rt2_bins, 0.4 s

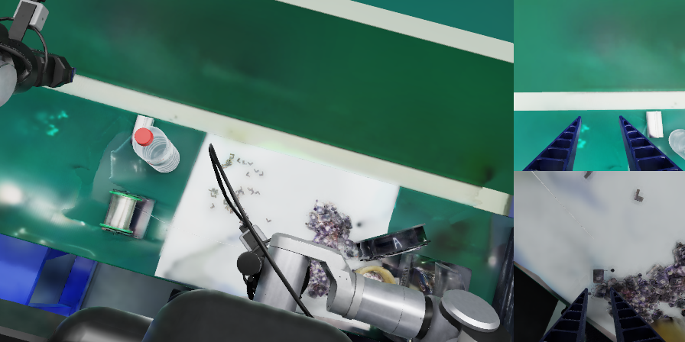R 151 -72 32, 0 0 -100, 80 -60 0, 31. L 424 453 164, 44 0 -90, -1 -100 0, 50. Camera 185 -6 1056, 16 4 -99, 27 -96 0

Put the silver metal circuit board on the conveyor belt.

0 130 129 127 128 127 128 176 128 128 128 128 128 128 129
